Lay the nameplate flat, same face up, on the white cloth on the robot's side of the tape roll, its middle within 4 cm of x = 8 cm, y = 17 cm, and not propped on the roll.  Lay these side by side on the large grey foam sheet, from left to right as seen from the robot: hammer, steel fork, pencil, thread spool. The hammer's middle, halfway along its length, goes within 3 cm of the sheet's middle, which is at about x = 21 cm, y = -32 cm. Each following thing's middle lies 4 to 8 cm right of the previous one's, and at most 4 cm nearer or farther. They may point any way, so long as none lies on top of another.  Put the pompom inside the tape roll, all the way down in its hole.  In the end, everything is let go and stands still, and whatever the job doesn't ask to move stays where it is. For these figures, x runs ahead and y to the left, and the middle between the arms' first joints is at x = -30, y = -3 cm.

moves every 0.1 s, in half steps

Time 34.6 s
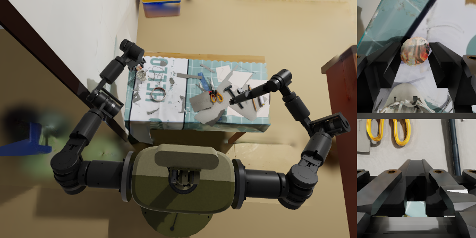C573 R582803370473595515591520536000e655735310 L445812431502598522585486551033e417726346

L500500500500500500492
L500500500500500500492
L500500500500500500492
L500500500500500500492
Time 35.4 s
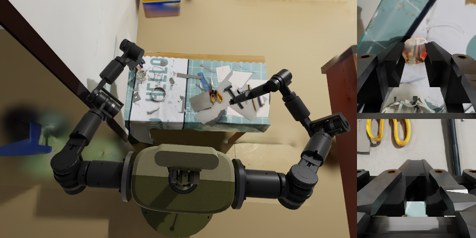C573 R582803370473595515591520536000e654735310 L445812431502598522585486551023e417726346

R478500493494500504500 L500478500500500500506
R455502487488498507500 L500456500
R412502473479496511500 L500414502
R382502465469496516500 L500382502
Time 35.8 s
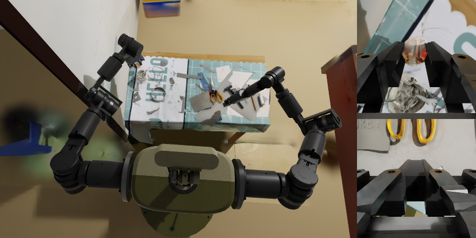C573 R570804366467594503589530534000e646737315 L445800430502598522585487551023e416723347

R367502462465494518500 L521386477496500500500
R369502462467494520500 L539402447492500501500
R400500470475494516500 L563448416488500501500
R433500480483496509500 L578486395486500503500
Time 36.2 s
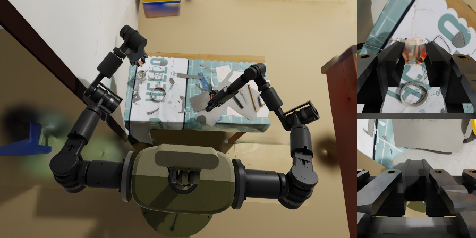C573 R547804359457588482584547529000e629740322 L455783418501599516584490553023e418719348

R467500490492498504500 L583504385482502503500
R490498497 L583502387482502501500
L581512389484502501500
L579522391484502503500
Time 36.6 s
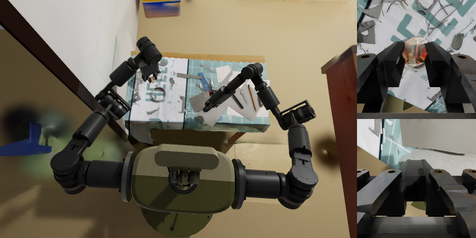C573 R544804359456587480583549528000e626740323 L472785394500600503585498553023e426727344

L550572431490502501500
L520618473
L501618492
L500594496e485526491
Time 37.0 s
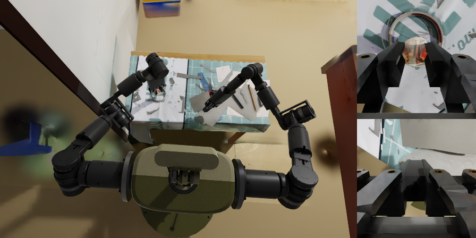C573 R544804359456587480583549528000e626740323 L477806387500600500585500552023e428737340

L500560500e486506501
L500534500
L500514500
hold
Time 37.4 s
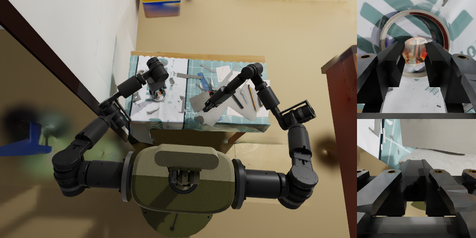C573 R544804359456587480583549528000e626740323 L477812387500600500585500552023e426739340

hold
hold
L500500500498500500514
L500500500498500500514
L500500500500500500511
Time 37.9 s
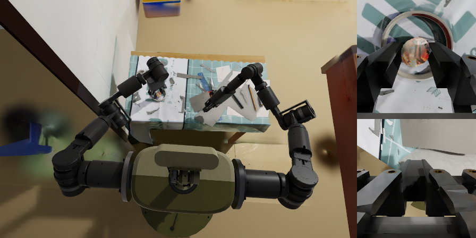C573 R544804359456587480583549528000e626740323 L476812387500600500585501553033e427738340

hold
hold
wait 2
L502478500
L502458500
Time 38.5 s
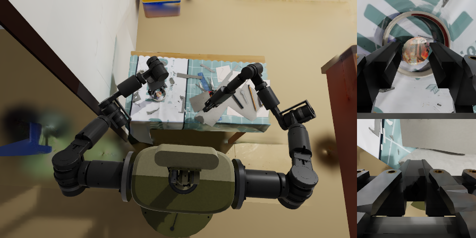C573 R544804359456587480583549528000e626740323 L477810387500600500585500553034e427738340

L548456505505504490500
L595462508511508477500
L625480508514512471500
L633494512516514469500e518508493
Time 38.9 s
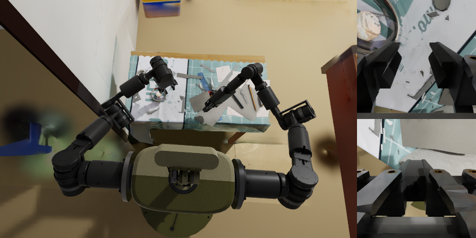C573 R544804359456587480583549528000e626740323 L497803389517598507587482546034e431737340

L637498509516514469500e517510491
L635498510518514471500
L631498508518514471500
L625500508518512471500
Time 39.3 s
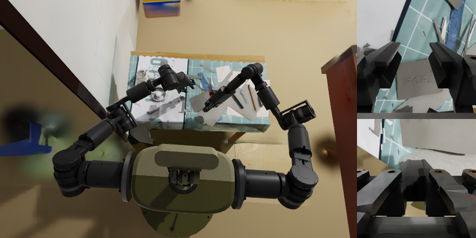C573 R544804359456587480583549528000e626740323 L526803391539590517584457533034e436740337

L591500506513508479500
L560500502507506488500
L528500502504502494500
L510498499
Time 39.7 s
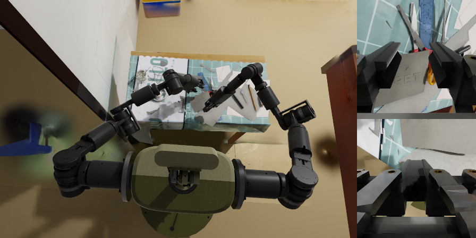C573 R544804359456587480583549528000e626740323 L537802392547586520581448528034e439742334

hold
hold
hold
R498510502 L498512500500500502465
R496520502 L498524500500500502465
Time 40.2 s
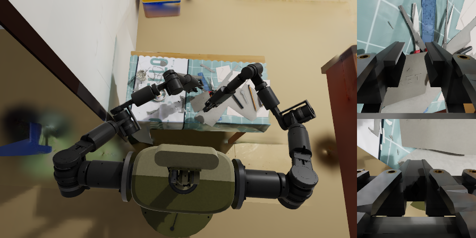C573 R544805359456587480583549528000e626740323 L536804392547586520581449528014e439743334

R498528502 L500532498500500500476
R498532502 L500536496
R498528502 L500532496
R498522502 L502528498
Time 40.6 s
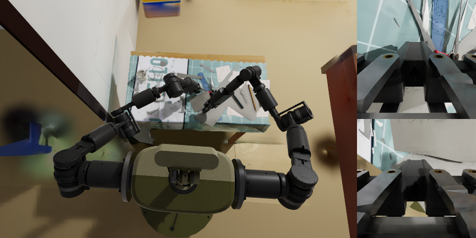C573 R544810360455587480583549528000e625742322 L536811392547586520581449528000e439745333

R498514504 L502520498
R498508504 L502514498
R500504502 L505506490
L509502479
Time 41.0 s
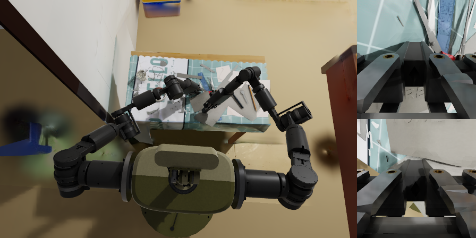C573 R543812360455587480583549528000e624743322 L537813391547586521581449528000e439747332

R504502502 L513502477
R506500502 L515500477
L509498485
R500500504504500502500 L502496494496500498500
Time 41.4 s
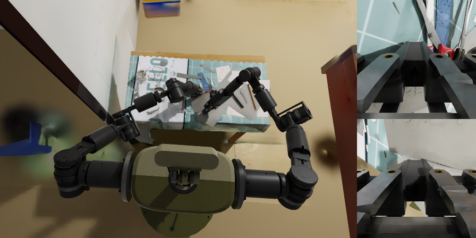C573 R544813358456587479582549529000e625743321 L538813389547586522581449528000e440748331

R497494508510500503500 L500490500492502497500
R497490510512502503500 L498486504488502497500
R497488512512502503500 L496482506488500495500
R495486510512500503500 L496480504488500495500
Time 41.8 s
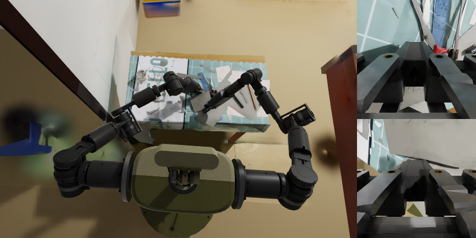C573 R544811360454588486582548532000e628744319 L538810390549586515580449532000e440744333

R495488508508500503500 L496486502492500497500e491474519
R494492506506500504500 L498488500494500498500e489478517
R496496504 L498496500
R498498504 L502498498
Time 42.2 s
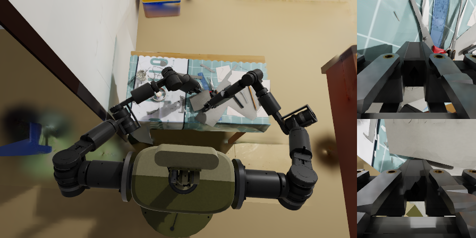C573 R543810360452587488581548534000e630745319 L537808390550586512579449534000e439740336

R498500504 L502498496
R500500504 L502500496
R500498504
R498498504
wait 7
R492498501500502500500 L496498494500502500500
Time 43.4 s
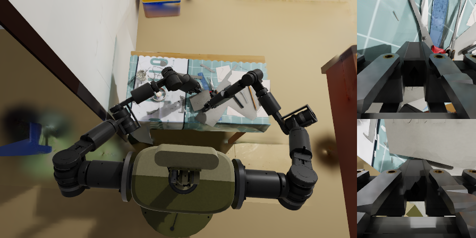C573 R543810360452587488581548533000e630745319 L537808390550586512579449534000e438740336

R484496499500504500500 L488496493500504500500
R468492496500506502500 L475494490498508500500
R457490493500508502500 L469492488498510500500
R445492487502512502500 L459494485498512502500
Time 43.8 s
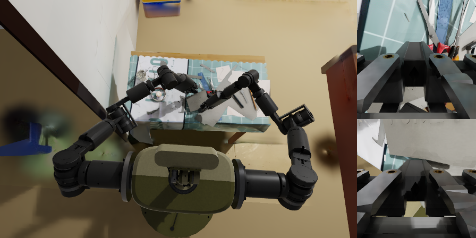C573 R536808359452587491583549528000e627746319 L531806389550586509581450529000e433742337

R435492486502514504500 L451494481498514504500
R429494484500514504500 L445496479498516504500
R427494485500514504500 L443498480498516502500
R427496485502514504500 L443500480498516502500
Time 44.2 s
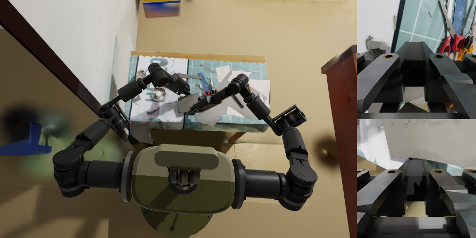C573 R521807355449586496584551518000e621749318 L520805385549587503585452520000e424743338

R427500485502514504500 L444500477498516502500
R427500485502514504500 L442502478498516504500
R427498485500514504500 L442502478498516504500
R427498487500514504500e443522488 L442502478498516504500
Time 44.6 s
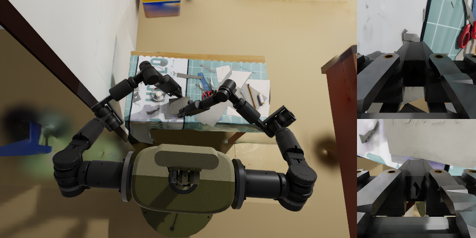C573 R506807351447585502584553509000e611752317 L508805381546589497588454510000e416744338

R427498487502514502500e441522486 L442502478498516502500
R427500485502514502500 L442502476498516502500
R427498485502514504500 L442502476498516504500
R427498485502514504500 L442502478500518504500
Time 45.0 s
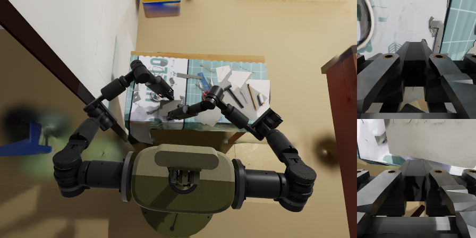C573 R490807347446583508584555499000e599756314 L496806377544589492590456499000e407744338

R427498487502514504500 L444500477500518504500
R427498487502514504500 L442500476498516504500
R427498485502514504500 L442502474498516502500
R427498487502514504500 L442502474498516502500e465508490
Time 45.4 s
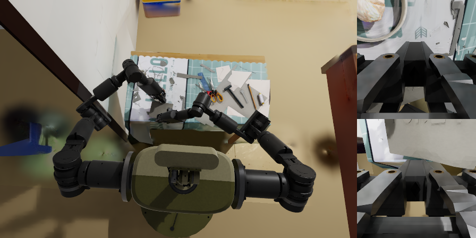C573 R475807344445582515582557490000e587757310 L484805373541590487590458488000e400744337

R427500487502514502500 L442504476500516504500
R437508488502514502500 L448512477500514504500
R447516489502510502500 L457520479498512502500
R470522496 L475524488498506502500
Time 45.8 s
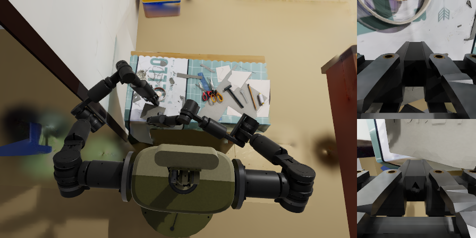C573 R463809341445581520580558483000e577756306 L475808369538591483589460480000e394745335

R488524501 L490528493
R498522502 L496522494
R502516502 L498516496
R500508498e507496510 L500508502
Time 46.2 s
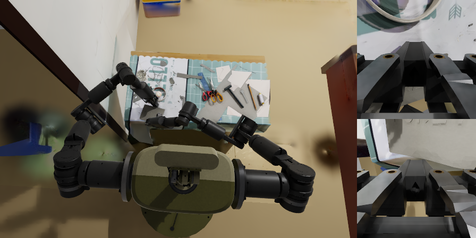C573 R462813341445581521580558484000e576757305 L474812369537591483589460480000e394747335

R498502492e505492510 L502502508
R497496490 L505498512
R497494486 L505494514
R497486486 L505484512500502502500
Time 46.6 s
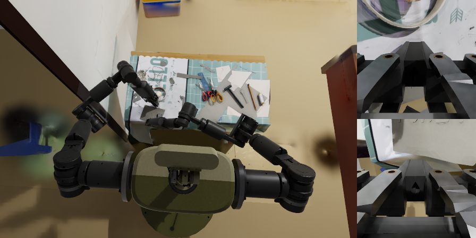C573 R462812340446581522580558483000e576756306 L474812370536591482590461479000e396745336

R497478490 L503478510502502504500
R498466492 L505466510505502510500
R498456494 L502458508505502516500
R498454494 L504454508505502516500
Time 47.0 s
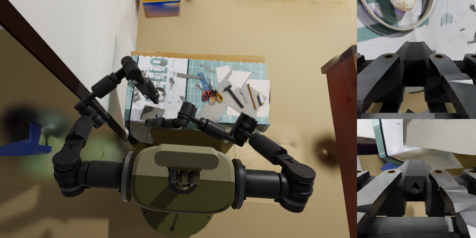C573 R462805338446581522580558484000e575754307 L475804372528594484592468478000e400740340

R498456494e495476520 L504458508505502516500
R498470494e499478518 L504470506505502514500
R498482496 L502482506503502512500e537490508
R500494496 L502492504500502506500e524502500
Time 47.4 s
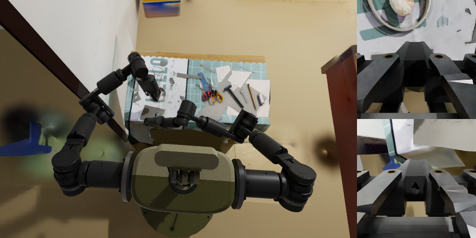C573 R461799338446581522580558483000e575751310 L476799373519597486594478476000e407735343

hold
hold
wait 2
R500500500500502500540 L500500500500500500540
R500500500500502500540 L500500500500500500540
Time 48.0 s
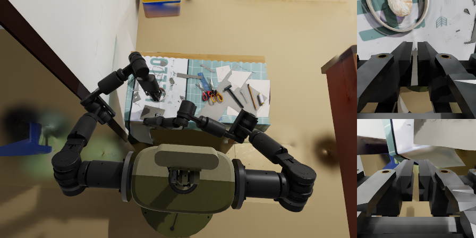C573 R461799337446581522580558483016e575751310 L476799373519597486594478476015e408735343

R500500500500500500540 L500500500500500500540
R500500500500500500535 L500500500500500500535
R500500500500500500522 L500500500500500500522
R498500500500500500513 L500500500500500500513
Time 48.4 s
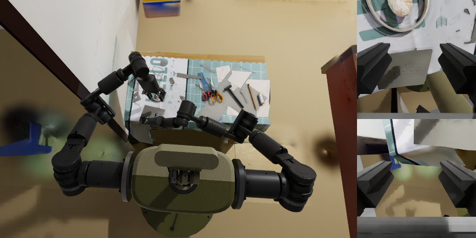C573 R461799337446581522579558483058e574751310 L476799373519597486594478476058e408735343

hold
hold
hold
hold
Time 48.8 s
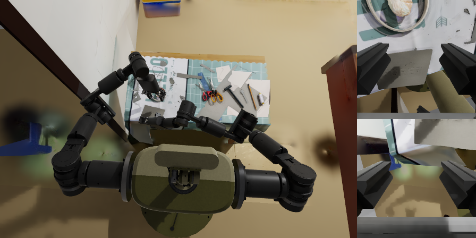C573 R461799337446581522579558483059e574751310 L476799373519597486594478476059e408735343

hold
hold
hold
hold
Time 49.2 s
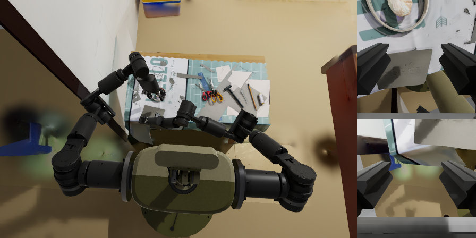C573 R461799337445581522579558483059e574751310 L476799373519597486594478476059e408735343

hold
hold
hold
hold
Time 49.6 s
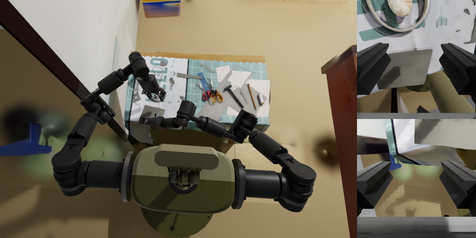C573 R461799337445581522579558483059e574751310 L476799373519597486594478476059e408735343

done
